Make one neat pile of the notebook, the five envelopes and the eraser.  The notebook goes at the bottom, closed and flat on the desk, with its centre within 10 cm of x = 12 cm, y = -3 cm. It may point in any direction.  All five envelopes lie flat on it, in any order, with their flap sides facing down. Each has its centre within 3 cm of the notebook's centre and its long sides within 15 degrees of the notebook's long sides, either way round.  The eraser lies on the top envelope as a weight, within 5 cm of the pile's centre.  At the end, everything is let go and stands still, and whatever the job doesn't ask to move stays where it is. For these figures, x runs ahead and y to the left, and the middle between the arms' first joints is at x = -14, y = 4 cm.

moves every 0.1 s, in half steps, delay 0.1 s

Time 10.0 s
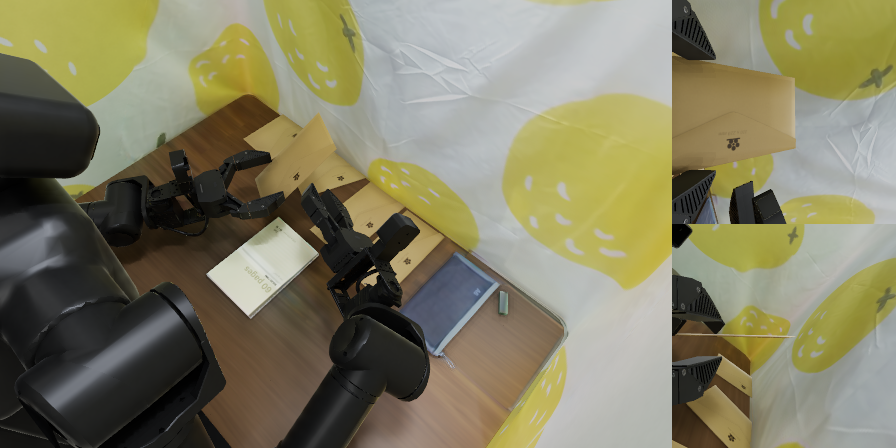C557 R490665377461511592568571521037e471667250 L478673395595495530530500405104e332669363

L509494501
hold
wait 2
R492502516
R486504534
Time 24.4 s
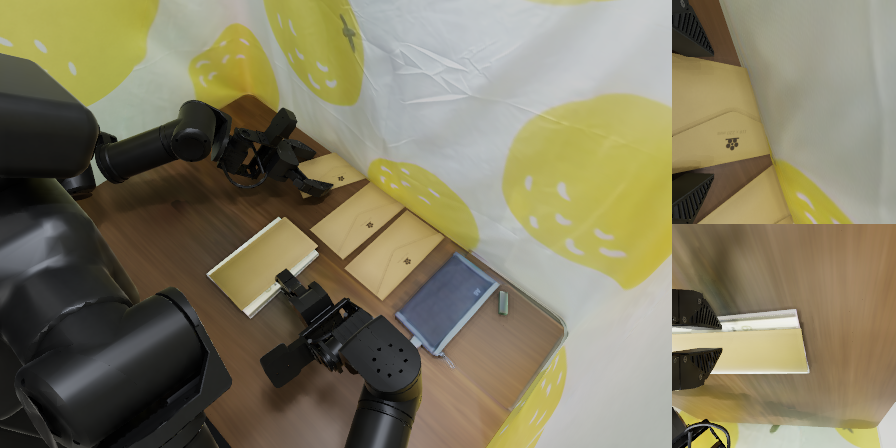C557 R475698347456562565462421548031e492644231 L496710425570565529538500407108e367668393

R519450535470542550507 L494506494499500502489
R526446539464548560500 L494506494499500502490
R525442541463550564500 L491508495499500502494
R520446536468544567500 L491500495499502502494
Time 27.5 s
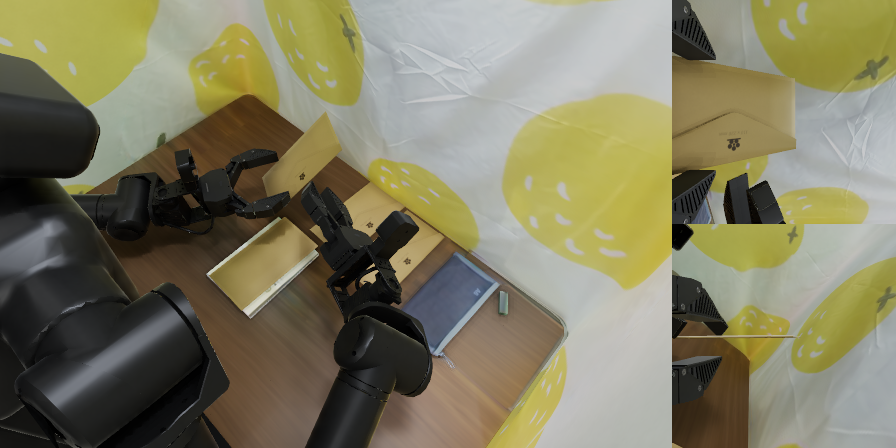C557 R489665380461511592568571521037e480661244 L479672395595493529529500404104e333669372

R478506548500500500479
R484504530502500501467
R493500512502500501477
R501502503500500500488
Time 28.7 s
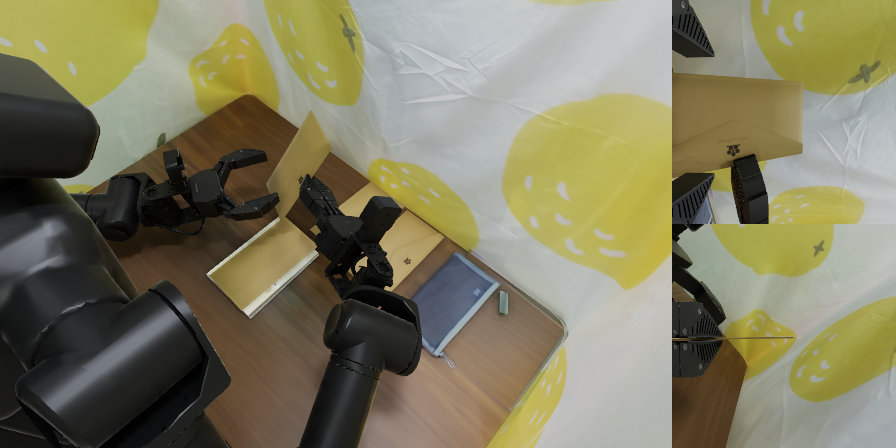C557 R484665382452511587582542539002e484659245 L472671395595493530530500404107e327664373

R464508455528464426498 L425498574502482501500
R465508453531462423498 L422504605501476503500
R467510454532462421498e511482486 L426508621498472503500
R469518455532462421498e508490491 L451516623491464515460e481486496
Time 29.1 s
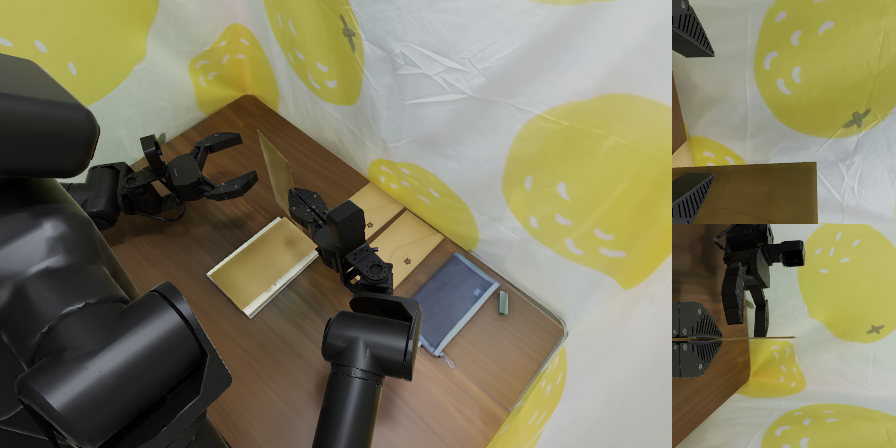C557 R478666373440524576575483564002e488654240 L458671415589494544544499410107e320659375

R470522456532462421498 L473526614483458527460e499500495
R473532456531464423498 L493508577484466523460
R475536457532464424498 L505500550489476519460
R475546457531464425498 L507496523495488509466
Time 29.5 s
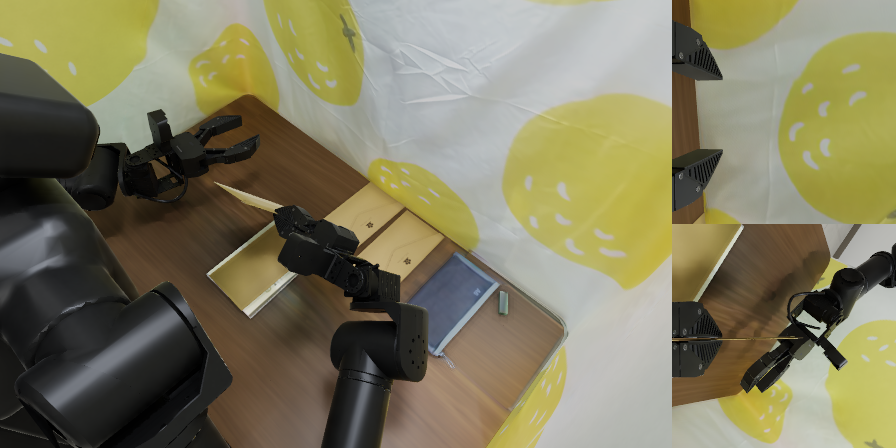C557 R472671365440542568532434568002e490652239 L454677432575517564565500424062e319659375

R477548458531464425498 L505490508500498500476
R478552459531466425498 L499498502500500500487
R477554458531466425498
R479552469524474445498
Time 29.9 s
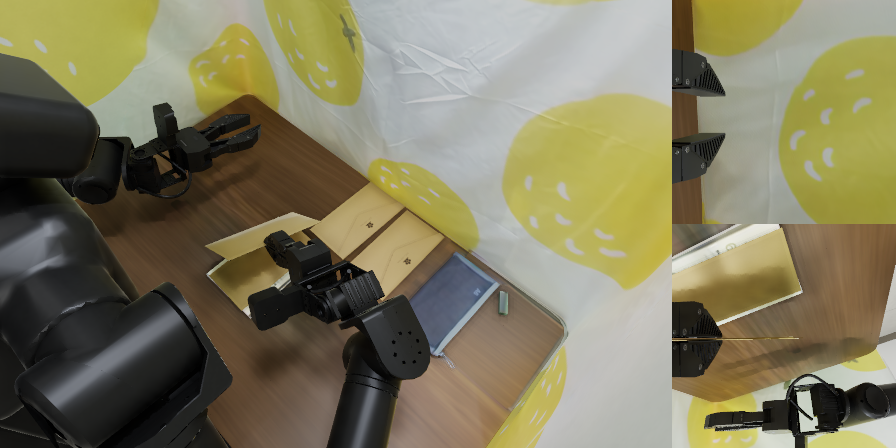C557 R467683356450558565473419551002e489652238 L455675433574517565566500425038e321659376

R486550480516482463498
R494538491508492484498
R497522498
R502512501
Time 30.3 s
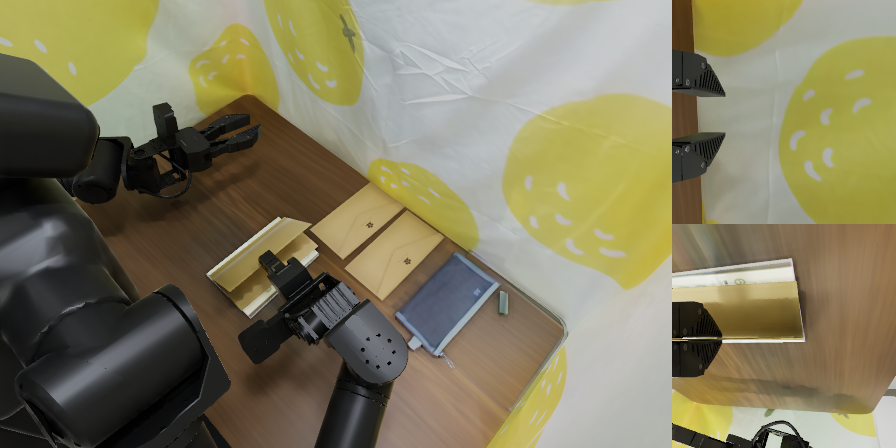C557 R465690354454560566456421542002e484655237 L455675433574517565566500425038e321659376

R503506499
R503506499
R501504498
R501504498
R503504499
R503504499
R501504498
R501504498
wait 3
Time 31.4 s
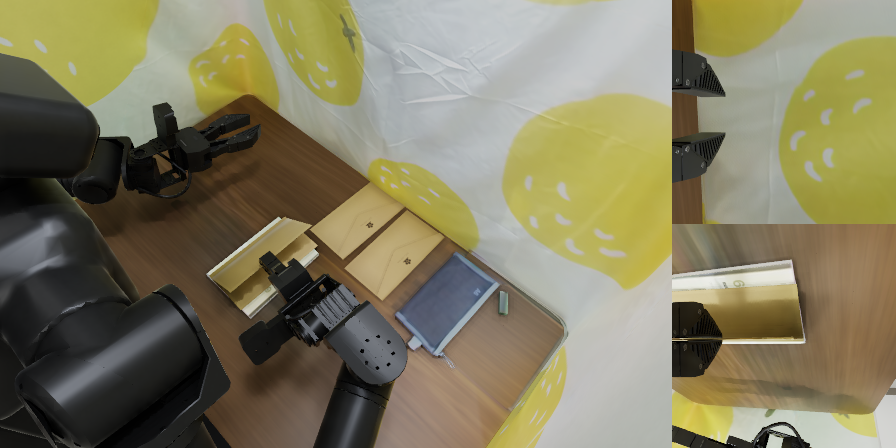C557 R465691354454560566457421542002e484655237 L455675433574517565566500425038e321659376

R501506498498500499514
R501512498498500499515
R501524498501500503511
R499534497502500504505
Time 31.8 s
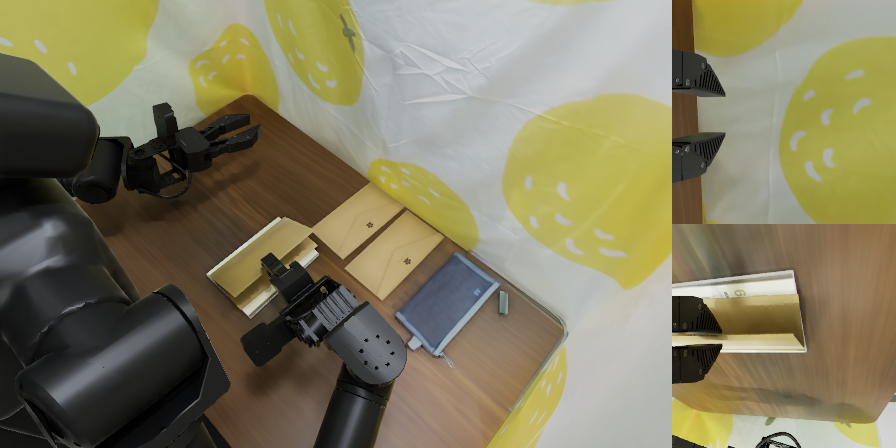C557 R466695353456562565455422544014e483656238 L455675433574517565566500425038e321659376

R500538496
R501532498
R514514488
R525498478
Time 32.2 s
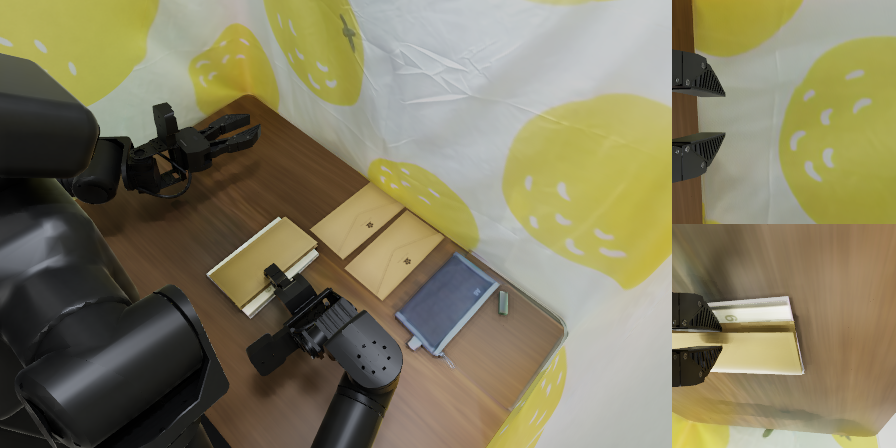C557 R467702351455562565456422544015e481657237 L455675433574517565566500425038e321659376

R533478473
R530462474
R530462493499500506540
R532472510494502510540e557466506
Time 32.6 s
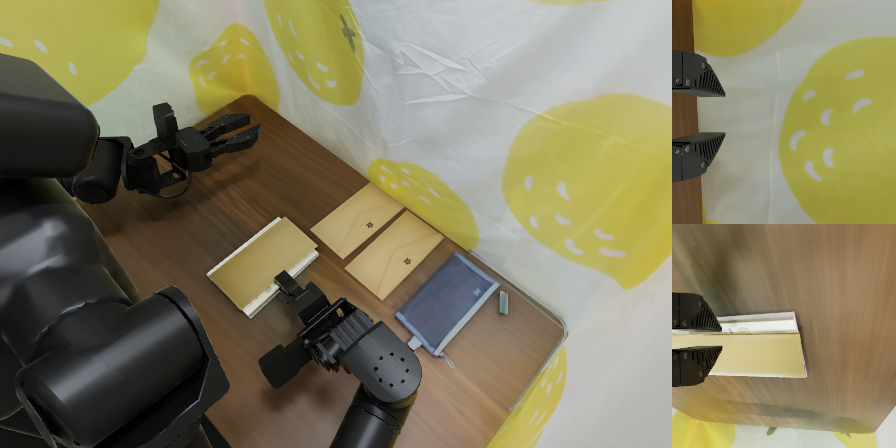C557 R474698346455562564457422545023e487652236 L455675433574517565566500425038e321659376

R556464534486506519540e594454534
R580454546479506527540
R605448559475508529540
R613444564472510530540
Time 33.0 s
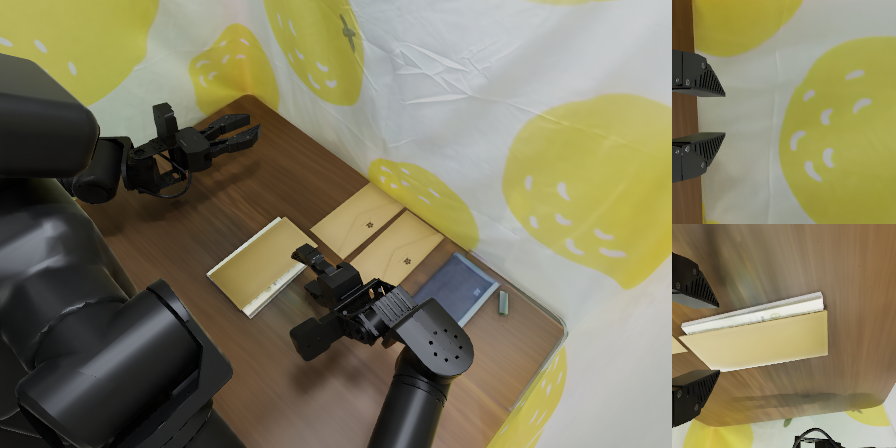C557 R488691354446562557474423558078e503644246 L455675433574517565566500425038e321659376

R619438570471510532529
R620434573473512533516
R599444572479522534506
R582456566481532535500
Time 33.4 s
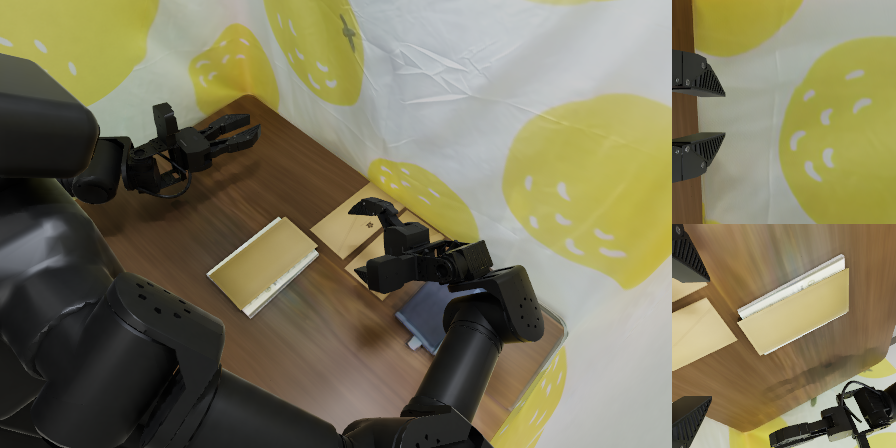C557 R510681366437560550497434575108e514638263 L455675433574517565566500425038e321659376

R542482547487550537500
R512496538494564534500
R492518514490570532500
R480522509492572533500
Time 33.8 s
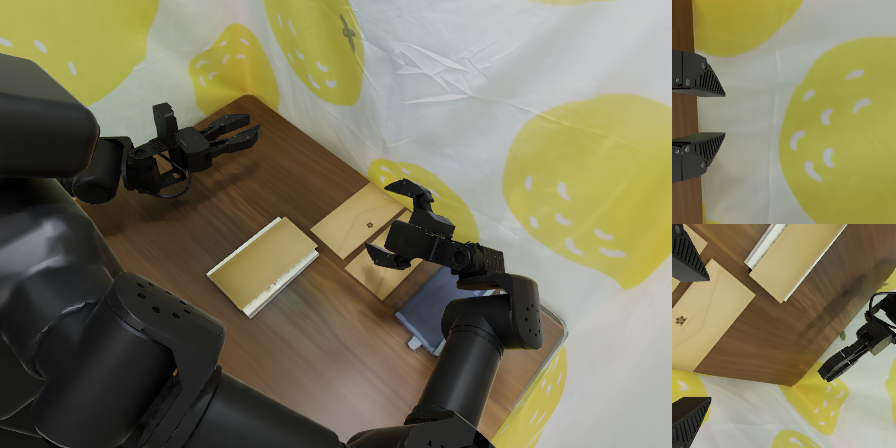C557 R517680375451550572546444569107e514634256 L455675433574517565566500425038e321659376

R473524507492574533500
R471528508491576534500
R468526511493576535500e478492456
R468526514493576535500e472530481
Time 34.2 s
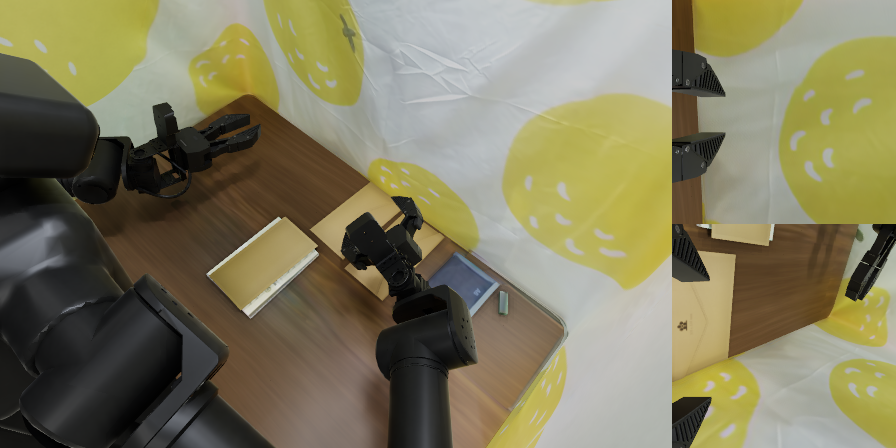C557 R516685378488546588587462532107e510630241 L455675433574517565566500425038e321659376

R467522515494576536500
R468518518494574536500
R470516522495572535500
R473512526496574533500
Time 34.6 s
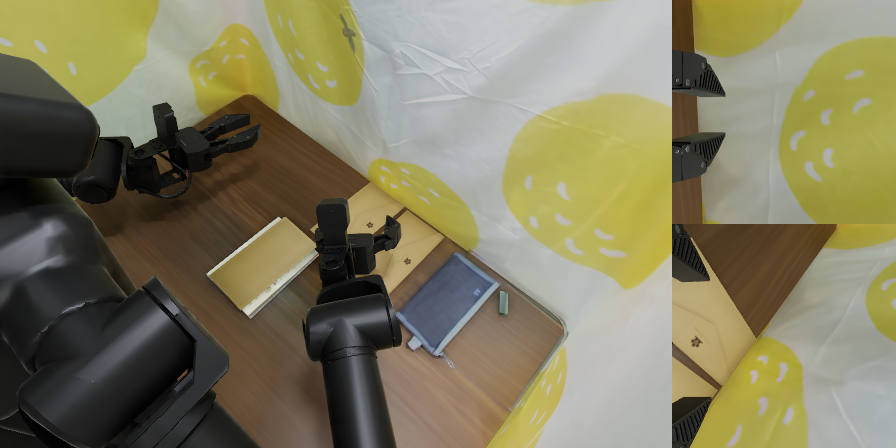C557 R513692380525553581597485480107e500645245 L455675433574517565566500425038e321659376

R474514527498574534500e382642606
R475516529498574534500e362628624
R485538528498560529500
R489552533500542523500
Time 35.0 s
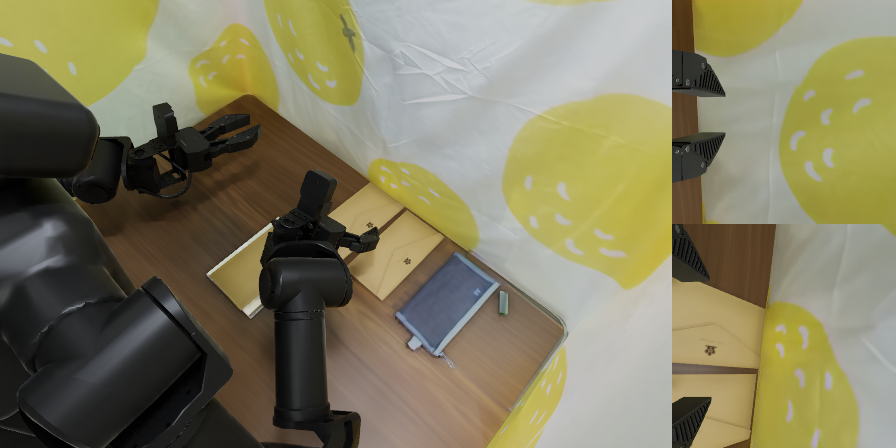C557 R510697385550563560576502435107e481667263 L455675433574517565566500425038e321659376

R504550521497524512500
R501538517499508506500
R505518508
R498506503
